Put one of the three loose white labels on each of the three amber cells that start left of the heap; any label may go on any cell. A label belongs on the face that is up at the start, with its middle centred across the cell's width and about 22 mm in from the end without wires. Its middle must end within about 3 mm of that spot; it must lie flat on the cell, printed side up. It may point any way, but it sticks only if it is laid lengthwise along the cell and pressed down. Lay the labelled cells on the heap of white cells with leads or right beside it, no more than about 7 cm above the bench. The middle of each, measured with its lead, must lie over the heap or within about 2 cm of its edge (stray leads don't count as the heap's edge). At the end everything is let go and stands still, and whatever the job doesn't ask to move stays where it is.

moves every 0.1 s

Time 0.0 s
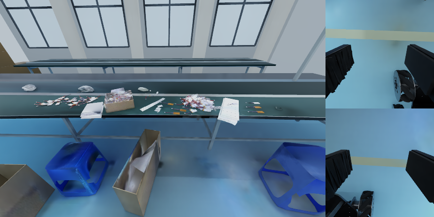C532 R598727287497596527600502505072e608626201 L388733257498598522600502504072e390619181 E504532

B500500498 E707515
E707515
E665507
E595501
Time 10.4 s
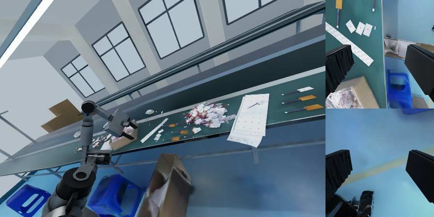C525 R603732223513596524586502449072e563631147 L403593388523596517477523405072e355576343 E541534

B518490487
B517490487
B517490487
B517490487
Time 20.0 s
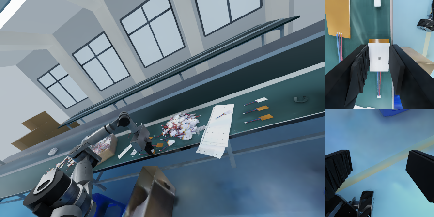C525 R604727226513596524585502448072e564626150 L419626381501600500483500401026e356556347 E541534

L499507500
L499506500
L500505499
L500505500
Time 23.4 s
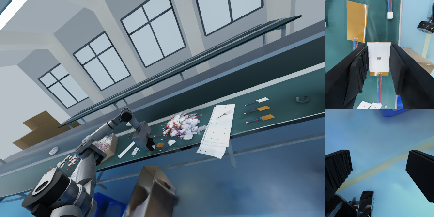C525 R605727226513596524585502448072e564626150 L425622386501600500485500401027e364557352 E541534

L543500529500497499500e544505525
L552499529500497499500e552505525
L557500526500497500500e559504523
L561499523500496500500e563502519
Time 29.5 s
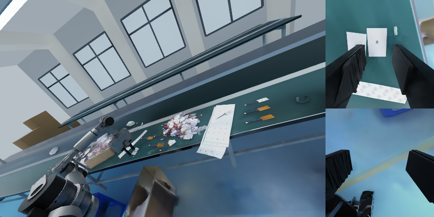C525 R605727226513596524585502448072e564626150 L377625395500600500448500415036e344558334 E541534

L503510500
L502506500
L500505499
L500507499
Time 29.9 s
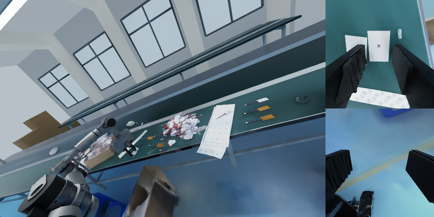C525 R605727226513596524585502448072e564626150 L378628396500600500448500415036e344558334 E541534

L500506499
L500505500
L500504500
L499503499
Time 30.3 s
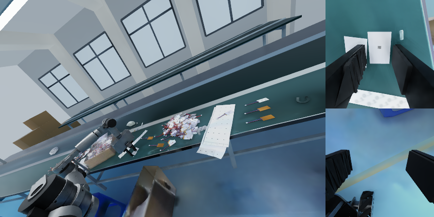C525 R605727226513596524585502448072e564626150 L378628396501600501448501415035e344558334 E541534

L499502499499500500489
R499502498 L500502499499500500489
R499501499 L500502499
L500502498
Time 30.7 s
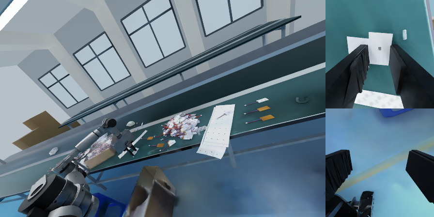C525 R605727226513596524585502448072e564626150 L378628397501600501447501415028e344558334 E541534

R499502498 L500502499
R499502498 L499502499
R499501499 L499500499
L500497499
L500492499
R500501498 L500489499
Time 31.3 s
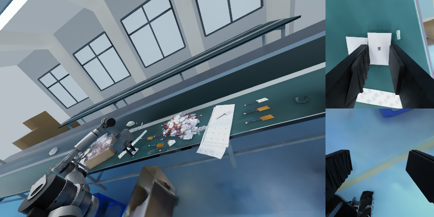C525 R605727226513596524585502448072e564626150 L377626395500600499448500415026e344558334 E541534

L501488500
L501494501
hold
hold
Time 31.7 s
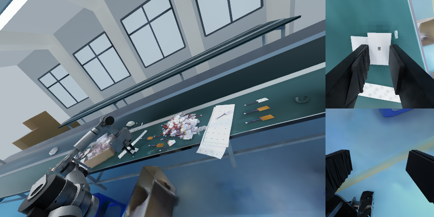C525 R605727226513596524585502448072e564626150 L378624395501600499448500415026e345558335 E541534

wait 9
R499501499
L504501500e501500501
L515500502500499500500e505500507
L529499504500497500500e512500514
L542499504501496500500e517499519
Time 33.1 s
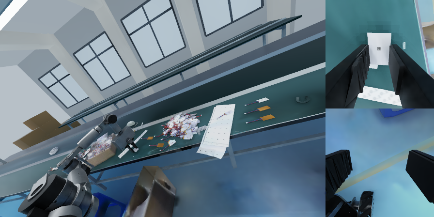C525 R605727226513596524585502448072e564626150 L386623397500600500452500412026e348558339 E541534

L551499502501495500500e522499523
L556500499500495501500e527499525
L559500496500495500500e530498526
L558500493500495500500e530498523
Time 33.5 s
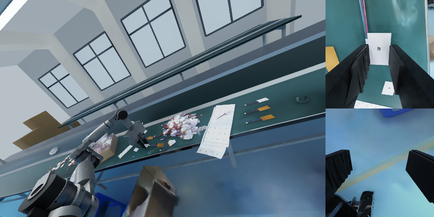C525 R605727226513596524585502448072e564626150 L409623396500600501460501408026e358557348 E541534

L552501490499495500500e529499521
L545501489499496500500e526500517
L534501491500497500500e520500512
L520501494e512500507
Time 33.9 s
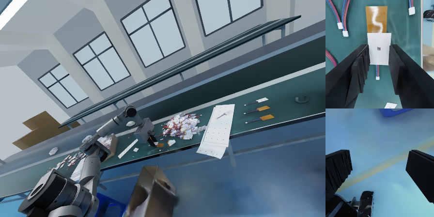C525 R605727226513596524585502448072e564626150 L426623393501600500466500406026e367557355 E541534

L507501497e505501503
hold
hold
hold
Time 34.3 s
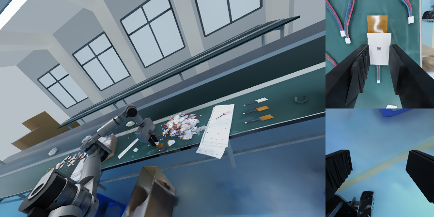C525 R605727226513596524585502448072e564626150 L427622393501600500466500406026e368557355 E541534

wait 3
L505504499500499501500
L510507497
L512508496499499500500
L510508497
